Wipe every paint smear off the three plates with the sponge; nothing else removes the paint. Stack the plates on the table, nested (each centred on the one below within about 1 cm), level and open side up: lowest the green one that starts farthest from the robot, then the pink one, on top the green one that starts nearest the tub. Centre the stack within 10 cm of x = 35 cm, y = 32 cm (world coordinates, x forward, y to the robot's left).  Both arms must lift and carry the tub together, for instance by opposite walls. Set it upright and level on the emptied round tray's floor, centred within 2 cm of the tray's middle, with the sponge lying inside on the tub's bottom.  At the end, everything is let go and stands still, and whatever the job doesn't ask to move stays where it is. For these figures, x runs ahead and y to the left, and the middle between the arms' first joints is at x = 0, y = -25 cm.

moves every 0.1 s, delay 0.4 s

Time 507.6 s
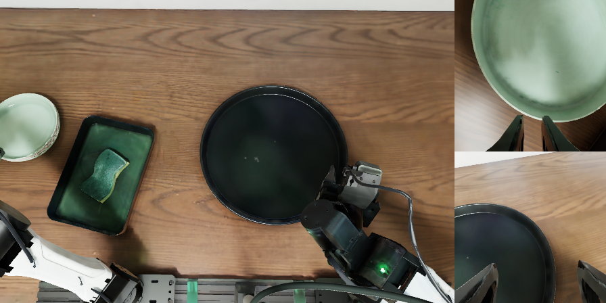C571 R554680298523546586597500474056 L368705316508590543585471544014

R425508502490501516500 L547487494500535510500
R423509500488500515500 L538488495500529509500
R422512498487499513500 L530489496501524508500
R421513498486498512500 L518490498501515506500
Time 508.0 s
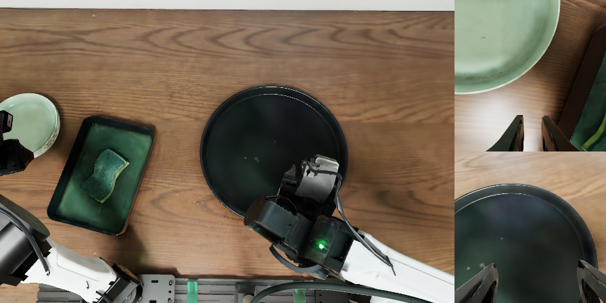C571 R535683299521556580596503473056 L386703314518591536597477509014

R421514498485497511500 L511490499501509504500
R422514497485497511500 L506490500502505503500
R422514496485496510500 L506490500502504502500
R425515495485496509500 L506490500502504502500
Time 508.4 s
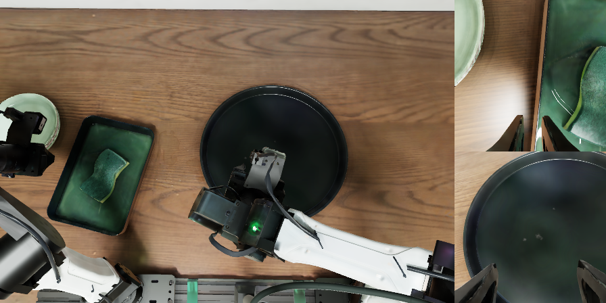C571 R509687301512568572596512473056 L397702312521593529597484482014

R427515495485496509500 L506490500502503502500
R433514495486496508500 L504491501502502501500
R437513494487496507500 L503495501
R444512493489497506500 L502499501
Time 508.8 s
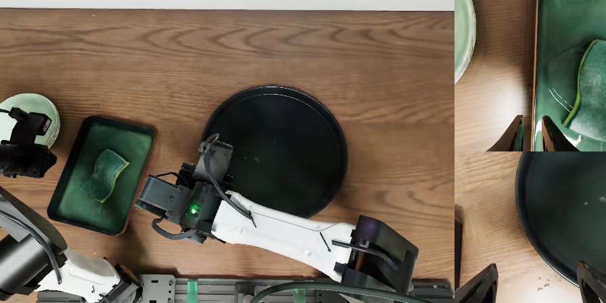C571 R483692302502579561595518474056 L398702312521594528596485478014

R448512494490497506500
R456511494491497505500
R461510495492498504500
R475507495495498503500
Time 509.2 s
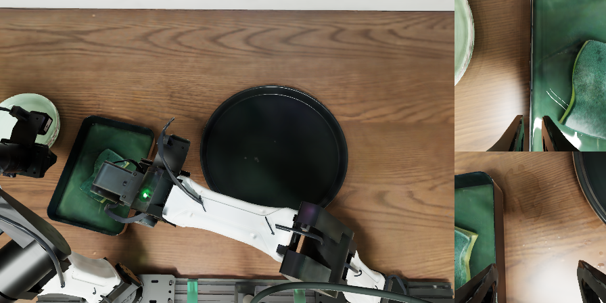C571 R462696302493587549594522475056 L399700312520594529596487476014

R486505495498499502500
R495503495
R495501497
R496502497
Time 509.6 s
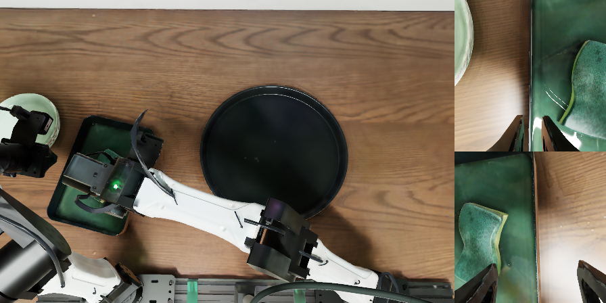C571 R448699302488591540594524475056 L399700312520594529596487476014

R496502497
R498504497
R499503499
hold
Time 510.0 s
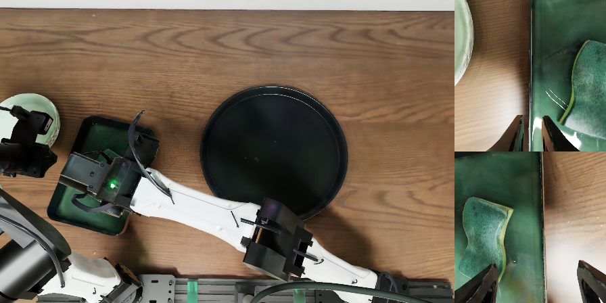C571 R446699302486591539594525475056 L399700312520594529596487476014

hold
hold
hold
R501510503 L501510501500500501540
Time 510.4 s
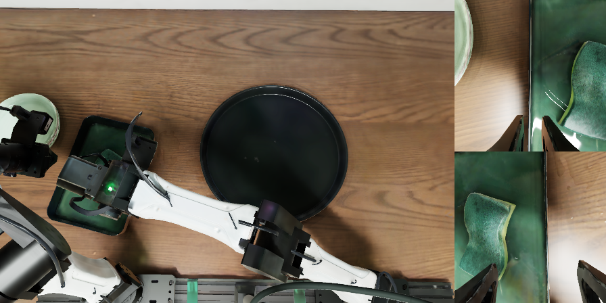C571 R445700301486591538594525475056 L400700312520593529596487476014

R502521504 L503520503500500501540
R505534505 L506531503499500500520
R511542505499500497500 L507537502
R508534507 L506539501497499498500
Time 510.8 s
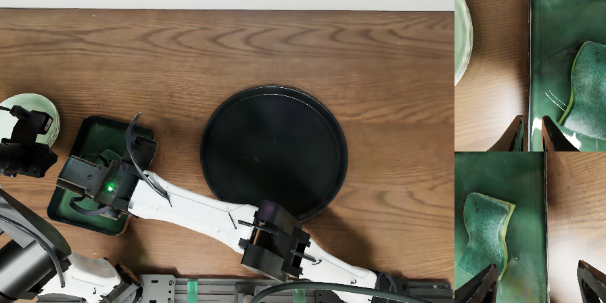C571 R445700301486591539594525475056 L400700312520593530596487476024

R505527507 L506539498496498497500
R502523509 L505535498496498497500
R502527510499500496500 L504531498496498498500
R504522509499500496500 L503523498496499498500
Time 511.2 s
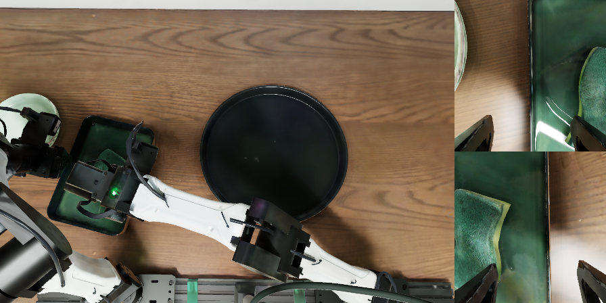C571 R444710301484591539593527476056 L401707315519593532596490473054

R503511509 L503517496496499498500
R503499508 L501513496497498499500
R502495508 L501512496497498499500
R502496508 L501512496497498499500
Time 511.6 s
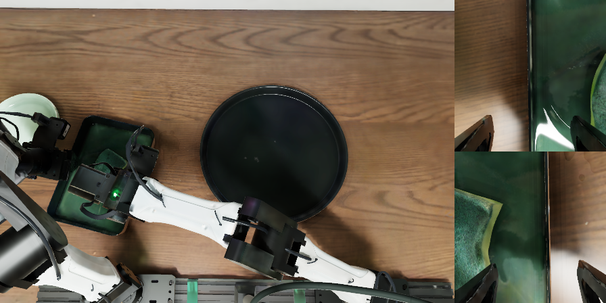C571 R443717302485591539594525475056 L402715315519593532596489474054

R501496507 L500511497497499499500
R500496504 L500510497497499499500
R499496501 L500507497
R498496500 L499503498
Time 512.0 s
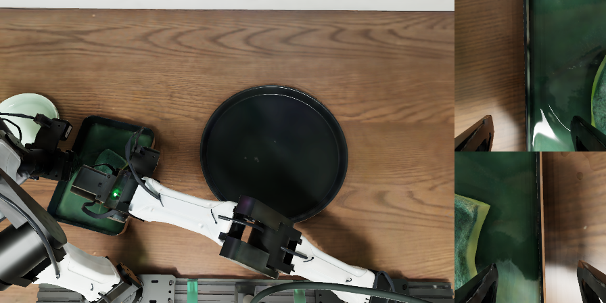C571 R444720302487592538594524475056 L403716315520593531596488474054

R499496499 L499501499
R499496499
R499497499
R499497499
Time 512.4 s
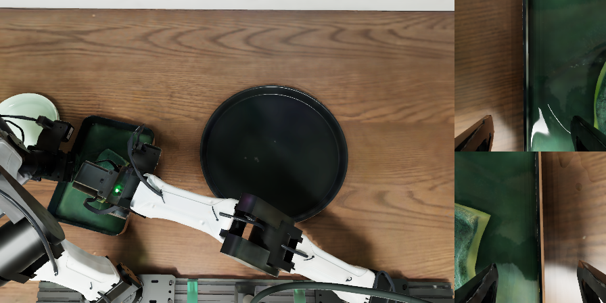C571 R444719304487591538594524475056 L403718315521593529596486475054

R499497499
R499497499
R499497499
R499497500
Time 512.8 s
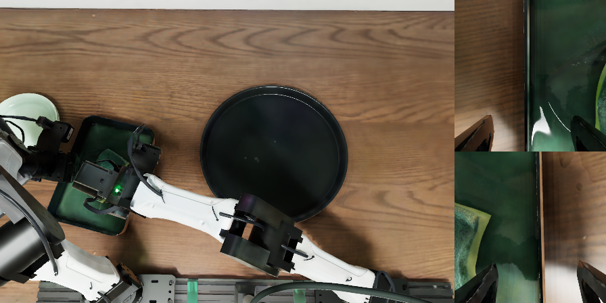C571 R444719304487591538594524476056 L403718314520594529596487475055

R499497499
R499497499
R499497500500500501460 L499500500500500500460
R499497500500500501460 L499499501500500500460
R499497500500500501465 L499499501500500500466
R500497500500500501482 L499499501500500500484
R497496501 L502498501
R497496500 L502498500
R497496500 L501498501
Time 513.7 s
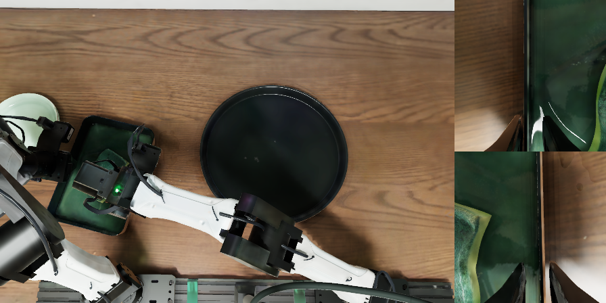C571 R445720304488592538594523476011 L402719314520594529596487475009

R497496501 L501498501
R498486501 L502489501
R498477500 L502479501
R504465502 L508469502
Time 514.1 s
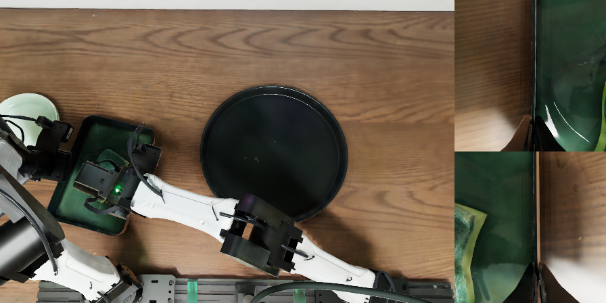C571 R445720304488592538595522477004 L402718315519594529596488475003

R509453504501501503497 L514459505
R518445510503501503497 L522450511506499501497
R526443514505501503498 L530448514507499501497
R537454515504500502498 L541461514506498500497
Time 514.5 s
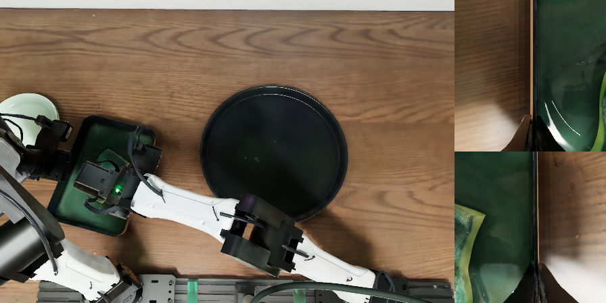C571 R446719303489592536595521476003 L403717314521594526596486475003

R544465515504500500498 L547473514506498499497
R551476515503499499498 L554483512505497499497
R555482513502498497498 L558491509504497498497
R558485514501498497498 L561493508503496499497
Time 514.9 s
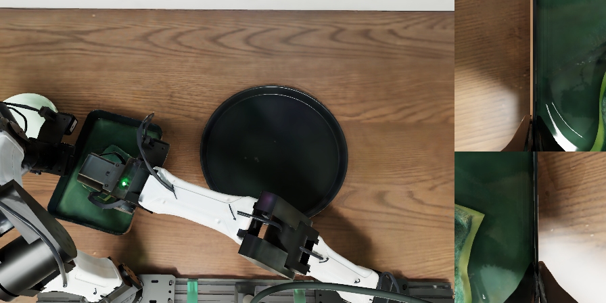C571 R453709303489593535595521475003 L410706314519595524596487474003

R558486514501497496498 L561493508503496499497
R558487514502497496498 L561492507502495500497
R558489514502496496498 L560493506502495500497
R559491513502495495498 L560493506502495501497
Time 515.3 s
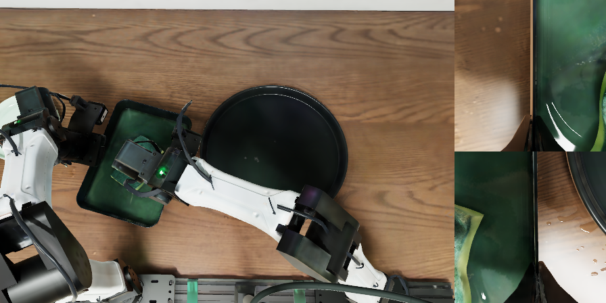C571 R471705306492593535594518473003 L428703318521594526595487472003

R558492513502495494498 L559494506502495501497
R558493514502495495498 L559494507503495501497
R557494516503495497498 L559494510503495502497
R559495516503496497498 L560494512503496502497
